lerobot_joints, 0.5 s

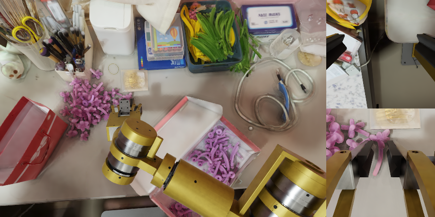R joints -33 108 42 -36 -1 70 62, 575 7 25, 60 2 -80, 2 -100 0, 20. L joints 34 50 -63 -114 -79 136 -68, 339 482 150, -3 0 -100, -3 -100 0, 91. Camera 332 -49 774, 28 -8 -96, -6 -100 6
{"right_j1.pos": -33.0, "right_j2.pos": 107.7, "right_j3.pos": 41.7, "right_j4.pos": -36.1, "right_j5.pos": -1.4, "right_j6.pos": 70.2, "right_j7.pos": 61.7, "right_grip.pos": 21, "left_j1.pos": 34.1, "left_j2.pos": 49.8, "left_j3.pos": -62.6, "left_j4.pos": -113.8, "left_j5.pos": -78.6, "left_j6.pos": 135.6, "left_j7.pos": -68.3, "left_grip.pos": 100}

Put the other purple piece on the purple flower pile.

{"right_j1.pos": -33.1, "right_j2.pos": 107.9, "right_j3.pos": 42.0, "right_j4.pos": -34.8, "right_j5.pos": -1.9, "right_j6.pos": 69.1, "right_j7.pos": 61.8, "right_grip.pos": 22, "left_j1.pos": 34.1, "left_j2.pos": 49.8, "left_j3.pos": -62.6, "left_j4.pos": -113.8, "left_j5.pos": -78.6, "left_j6.pos": 135.6, "left_j7.pos": -68.3, "left_grip.pos": 100}
